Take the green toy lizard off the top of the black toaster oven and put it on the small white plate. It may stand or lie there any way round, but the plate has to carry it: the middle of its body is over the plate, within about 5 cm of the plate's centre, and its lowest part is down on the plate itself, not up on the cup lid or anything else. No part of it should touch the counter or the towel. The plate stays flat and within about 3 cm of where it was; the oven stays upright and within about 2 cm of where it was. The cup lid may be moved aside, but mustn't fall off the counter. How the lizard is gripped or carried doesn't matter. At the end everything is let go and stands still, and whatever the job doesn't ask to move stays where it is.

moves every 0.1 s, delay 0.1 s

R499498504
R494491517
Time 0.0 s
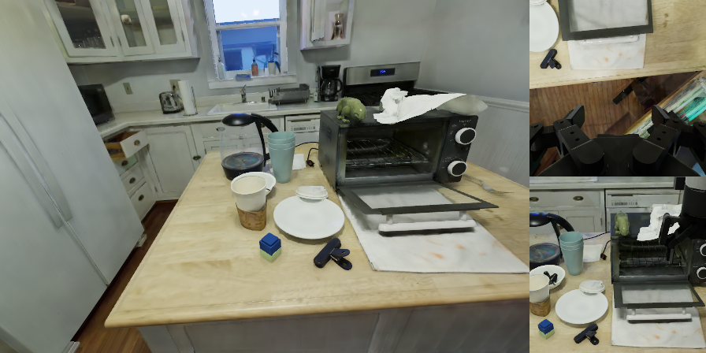C528 R589514305500600499600500493085

R488482537
R479473561
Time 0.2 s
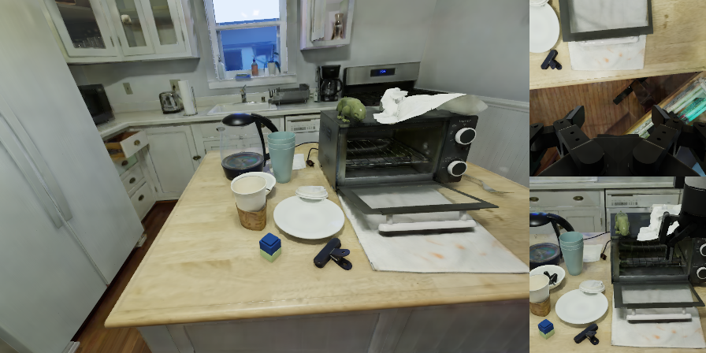C528 R589513307500600499600500493085

R471468585
R462467608
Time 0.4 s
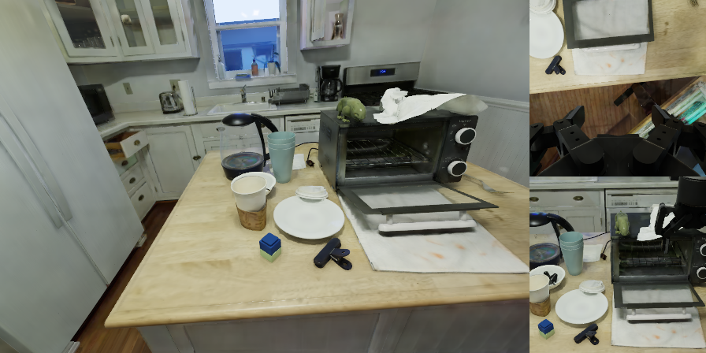C528 R587510313500600500600500493085

R454472627
R463481602
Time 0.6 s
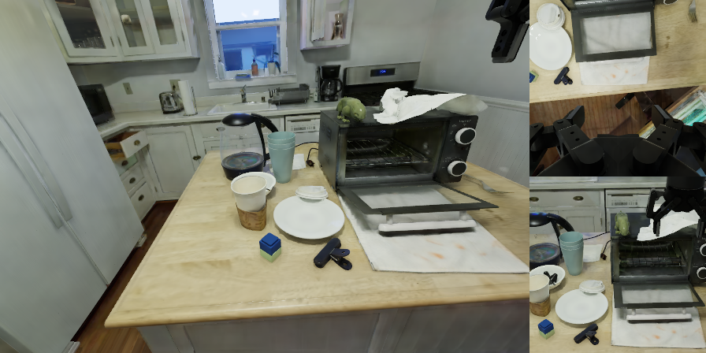C528 R582505329500600500600500493085

R458490611
R455501617500499500500
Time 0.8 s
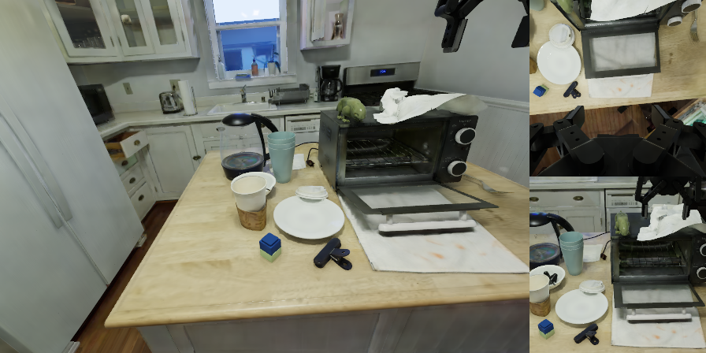C528 R577502343500600500600500493085

R463505593
R459514602
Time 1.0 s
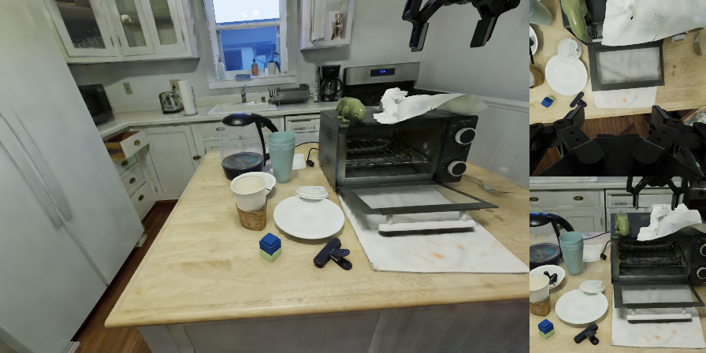C528 R574502353499600500600500493085

R457523604
R454532607
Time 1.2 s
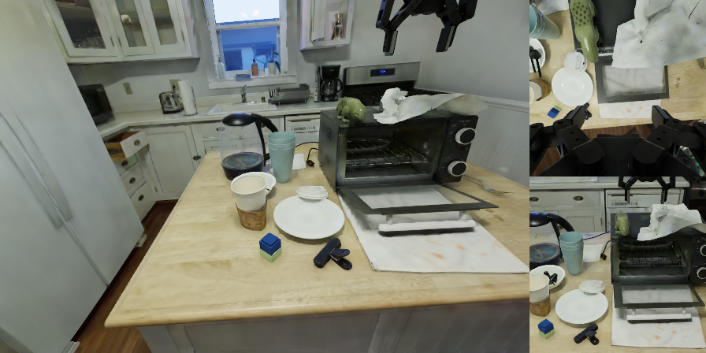C528 R570503365499600500600501494085

R455538602
R461539587
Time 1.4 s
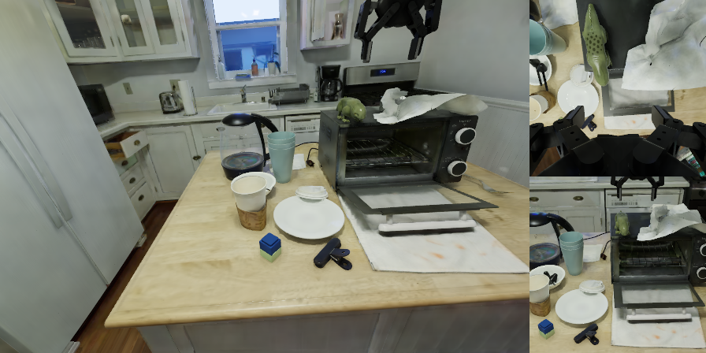C528 R565505378499600500600501494085

R470533565
R481524542
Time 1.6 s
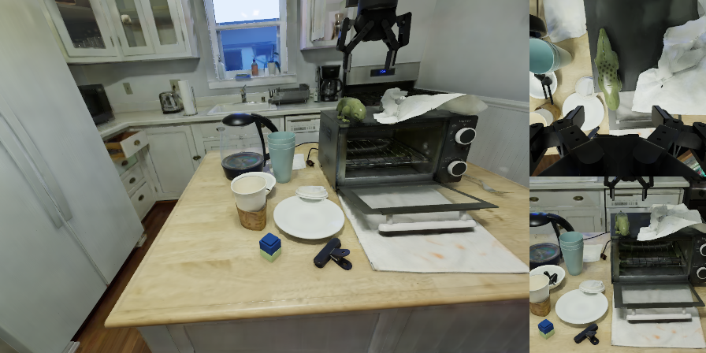C528 R559511392499600500600501494085

R489516524
R494510512
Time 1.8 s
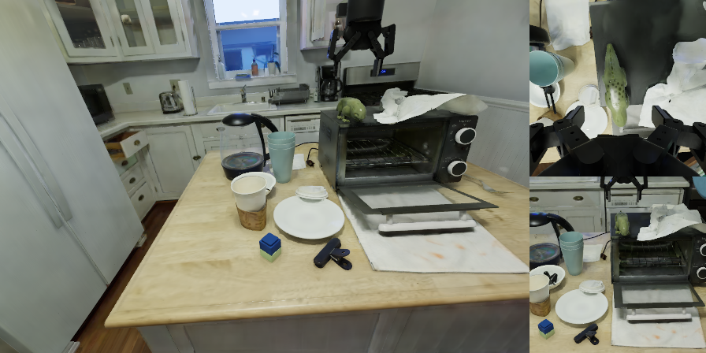C528 R557513396499600500600501494085

R497506505
R499504501
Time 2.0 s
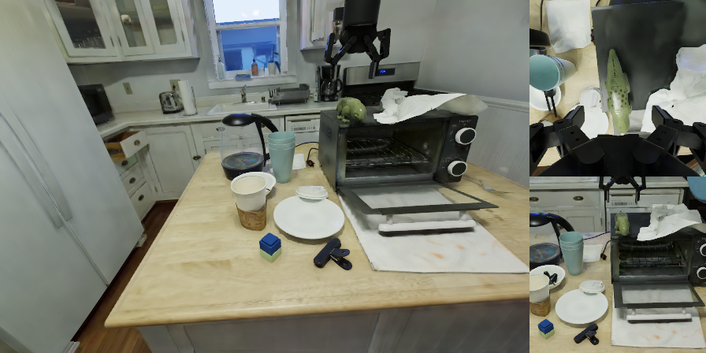C528 R556514398499600500600501494085

R500502499
R501501498
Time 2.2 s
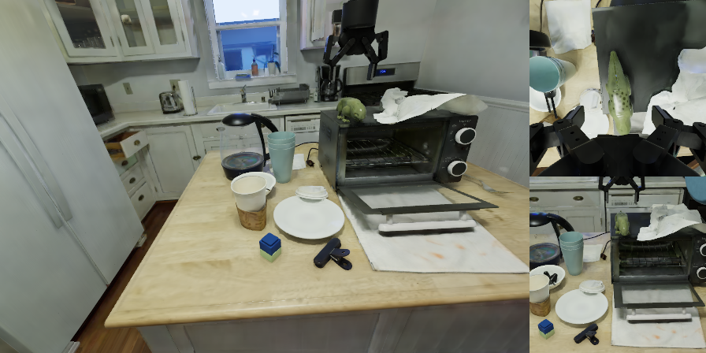C528 R556515399499600500600501494085

R501499498
R501499498
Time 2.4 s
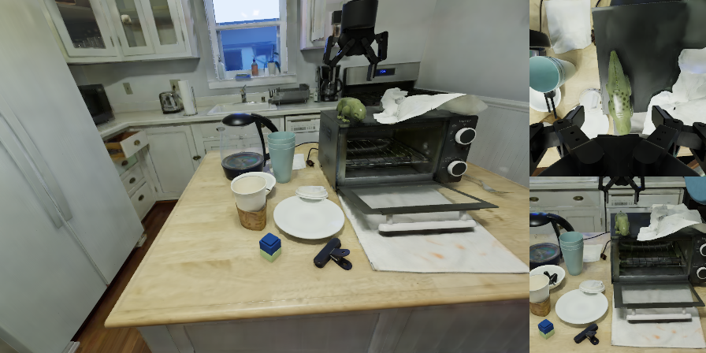C528 R556515399500600500600500494085

R501499498
R501499498
R501498499
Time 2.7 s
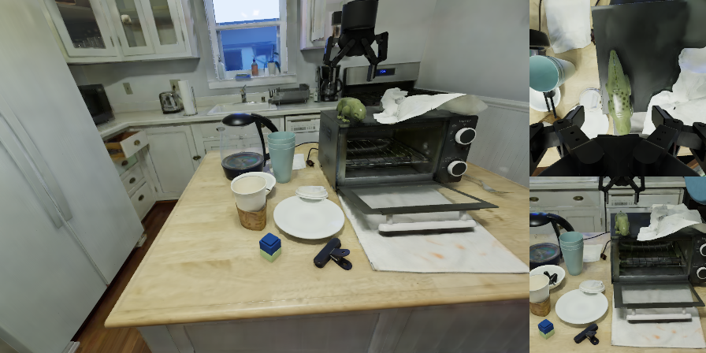C528 R556515398500600499600500494085

R500497499
R500497500
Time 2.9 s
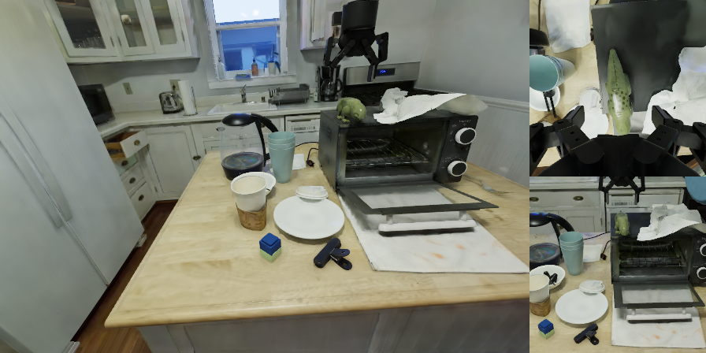C528 R556516398500600499600500494085

R500498500
hold
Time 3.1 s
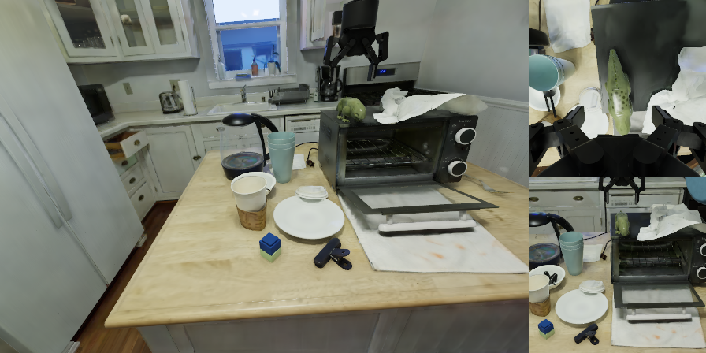C528 R556515398500600500600500494085

hold
hold
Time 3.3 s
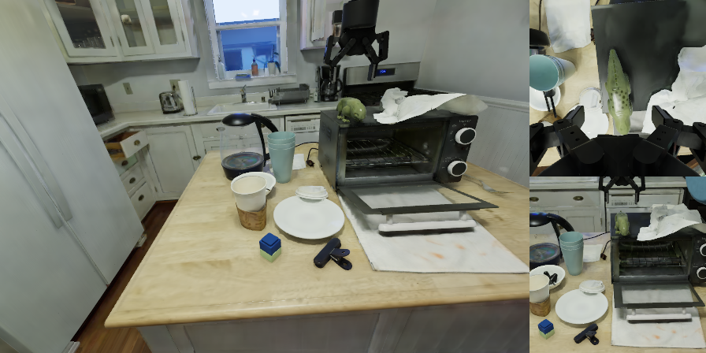C528 R556515398500600500600500494085

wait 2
R500520501500496499500
R501557500500489499500
R502575498500485499500
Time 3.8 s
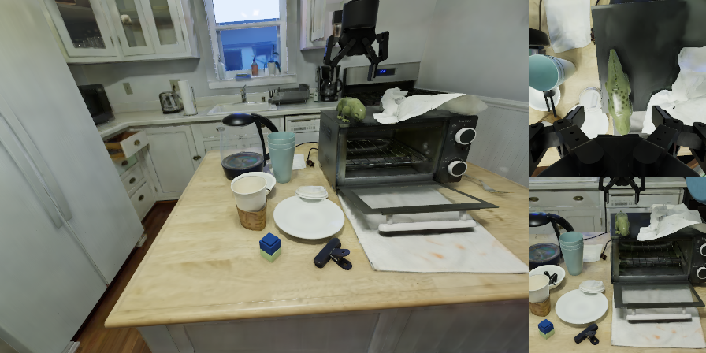C528 R556517398500600500600500496085

R501567497500487500500
R501549497500491500500
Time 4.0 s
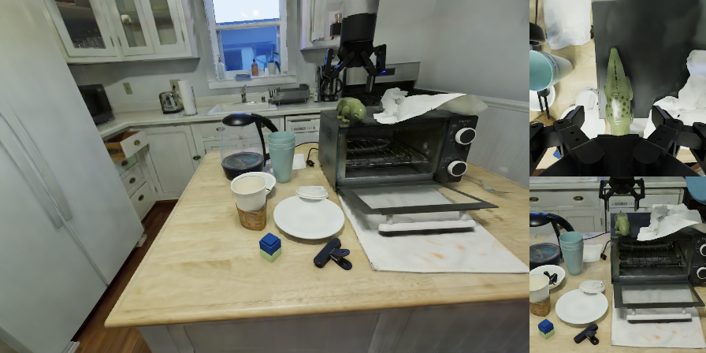C528 R556524398500600500600500501085

R501530497500495500500
R500516499
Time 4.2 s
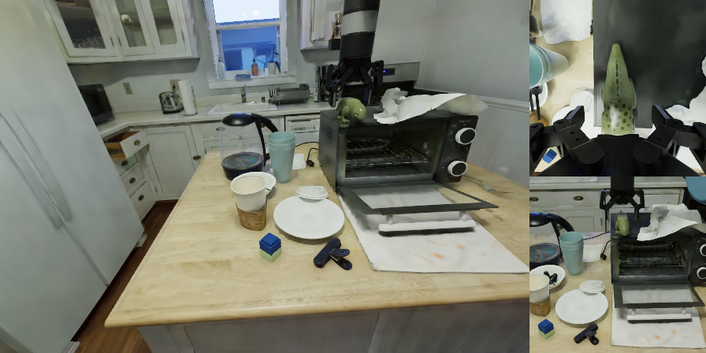C528 R557532398500600500600500506085

R500509499
R500505500
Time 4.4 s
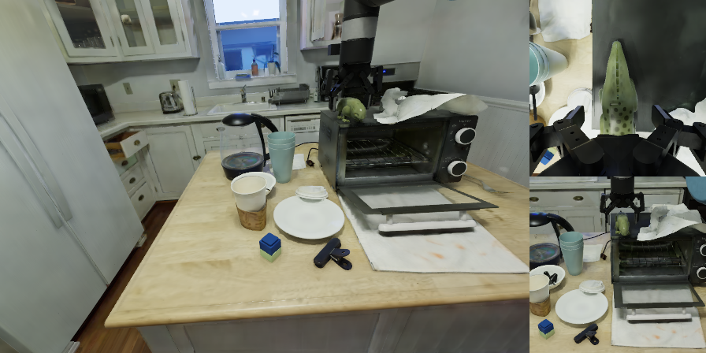C528 R557533397500600500600500506085

R500503500
hold
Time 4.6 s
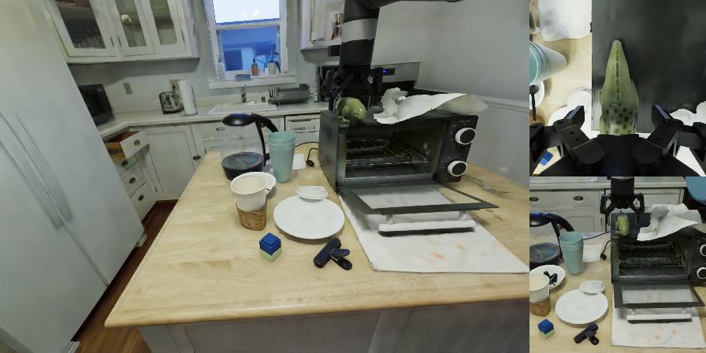C528 R557534397500600500600500507085

hold
hold
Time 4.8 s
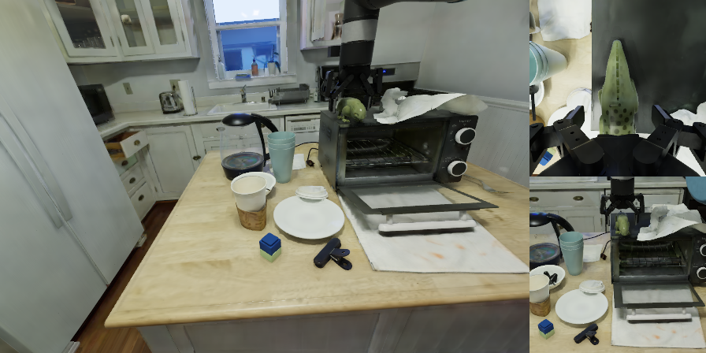C528 R557534397500600500600500507085

hold
R500500500500500500460
R500499500500500500460
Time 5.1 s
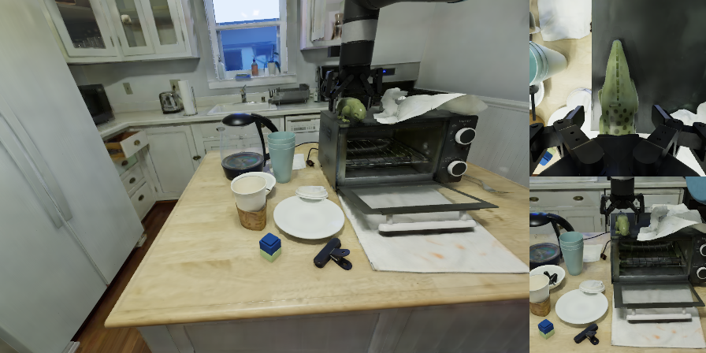C528 R557534397500600500600500507085

R500499500500500500460
hold
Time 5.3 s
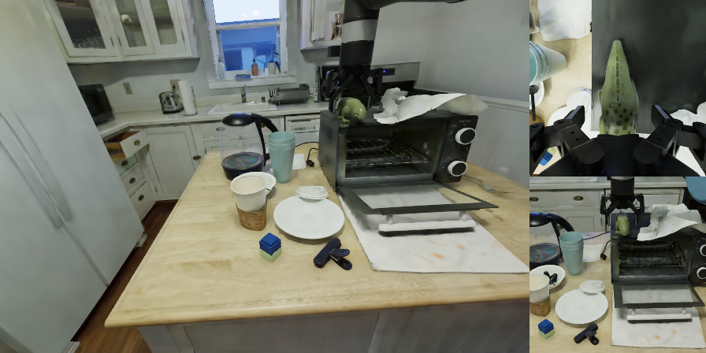C528 R557534397500600500600500507077

R500499500500500500460
R500500500500500500460
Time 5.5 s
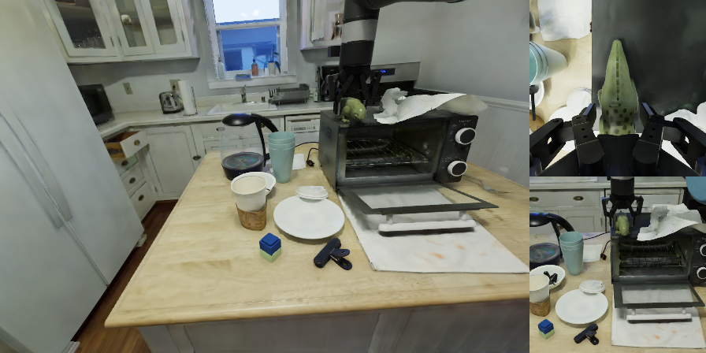C528 R557534397500600500600500507051

R498490497500498500460
R495480494500496500460
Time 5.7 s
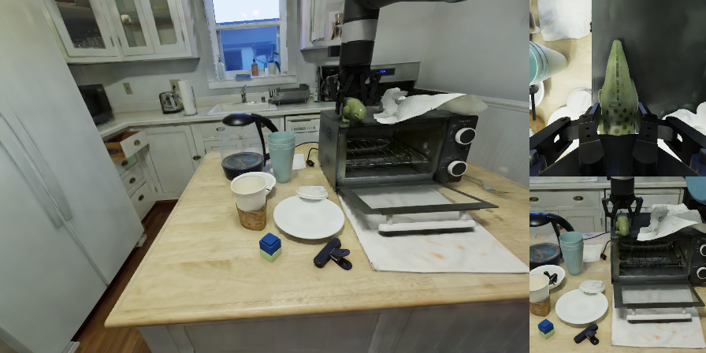C528 R557534397500600500600500507043

R489467484500488500460
R483456476500482500460
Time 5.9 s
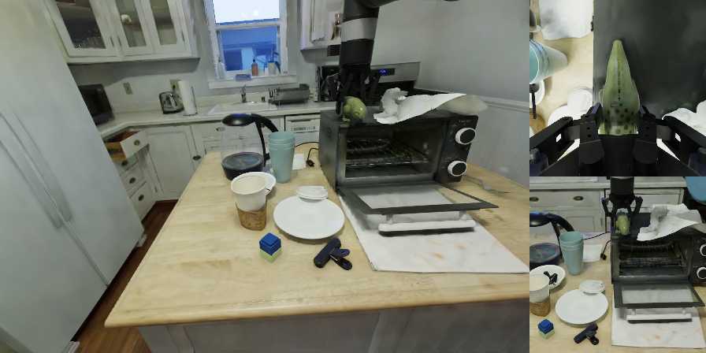C528 R556533397500600500600500508041

R477450467500476500460
R473448461500472500490
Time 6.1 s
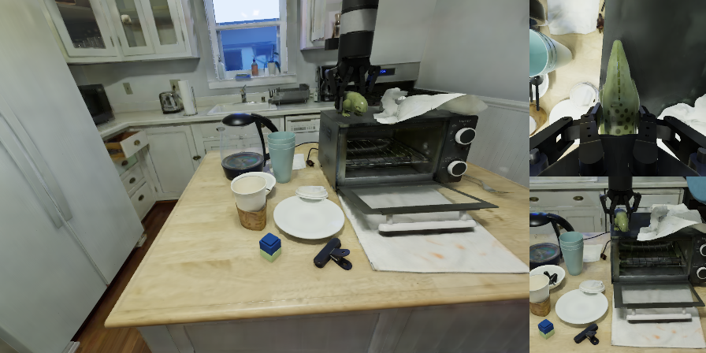C528 R554528394500600499599500515041

R470449456500470500490
R468450454501469500490
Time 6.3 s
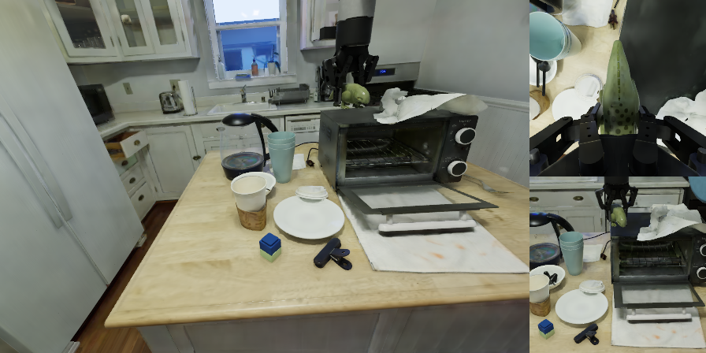C528 R551523390500600499597500526041

R467452452501468501490
R466453451501468501490
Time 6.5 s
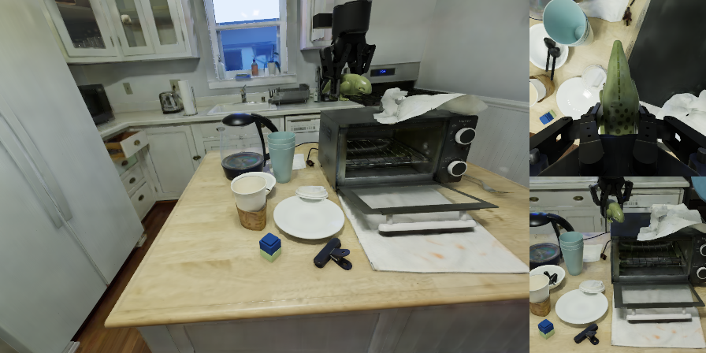C528 R547517385501600499592500538041

R467456452501470501490
R469459454501471501490
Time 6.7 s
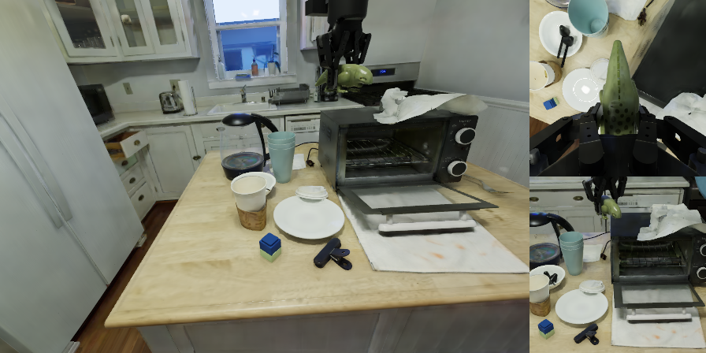C528 R542511378500600499585500553041

R477469465501479500490
R485478476500486500490
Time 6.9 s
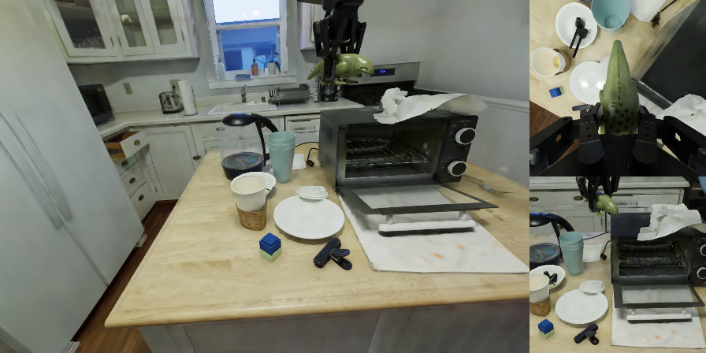C528 R539508374500600499580500560041

R492485486500492500490
R496490493500496501490
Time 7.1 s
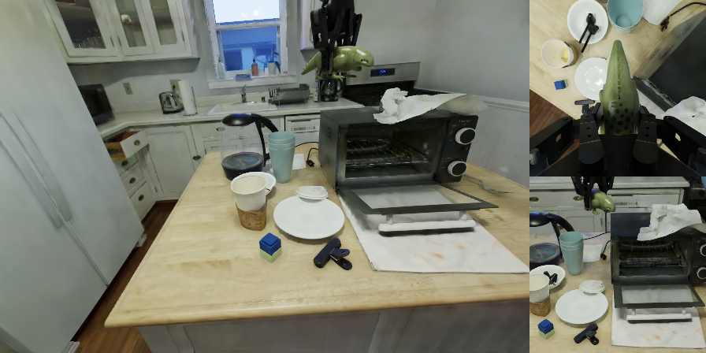C528 R536505371501600499575500566041

R499493496
R499494498
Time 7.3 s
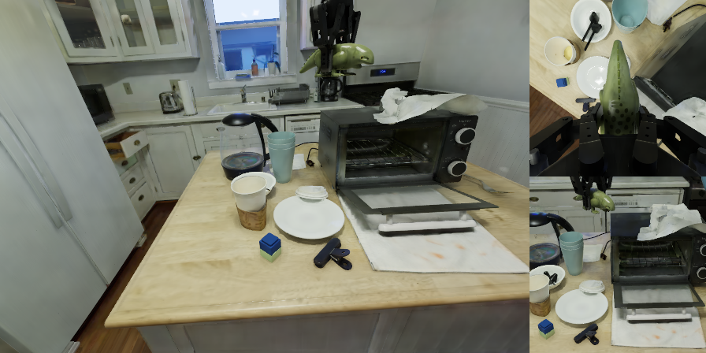C528 R536504370501600499574500567041

R500495499
R500497499
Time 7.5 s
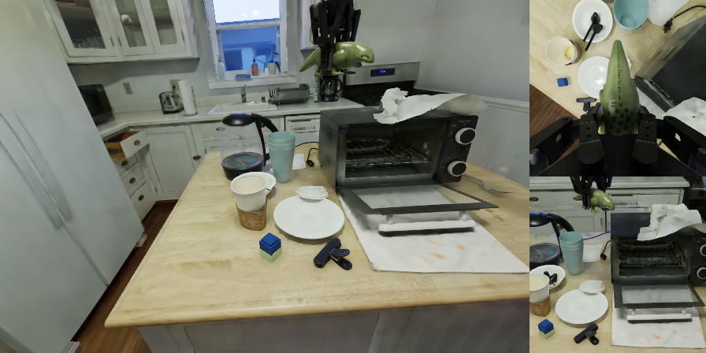C528 R535503370500600499574501568041

hold
hold
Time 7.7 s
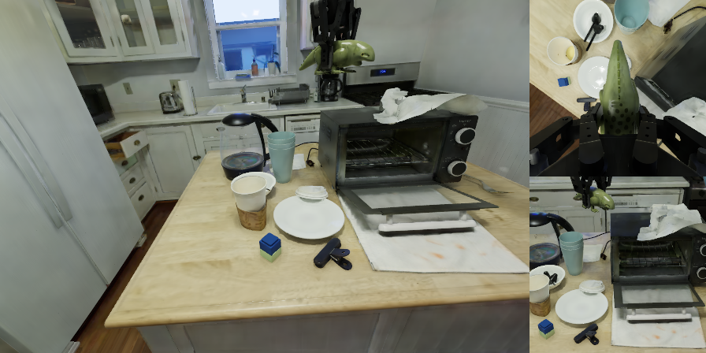C528 R535503369500600499573501568041

hold
hold
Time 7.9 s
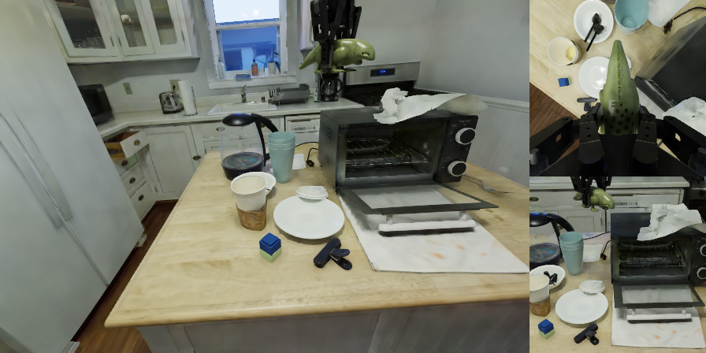C528 R535502369500600499573501568041

R500502501
R500502501
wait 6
R499507501
R493524502500499499490
R485549502
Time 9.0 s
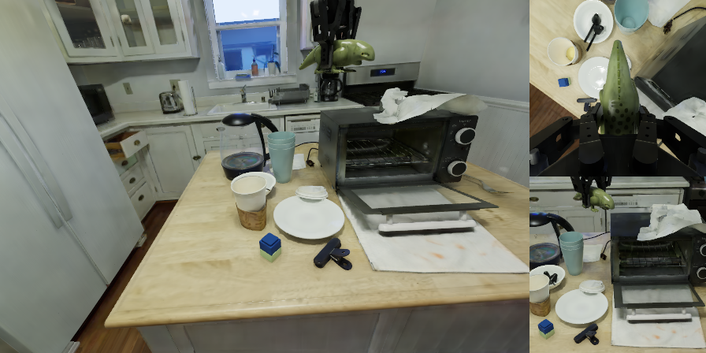C528 R535503369500600499574501568041

R477579500500497500490
R472606494500496500490
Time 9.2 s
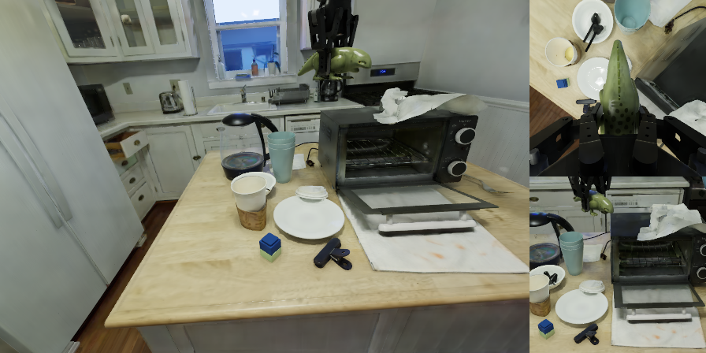C528 R534508370500600499573500568041

R470628486500496500490
R476604485500496500490
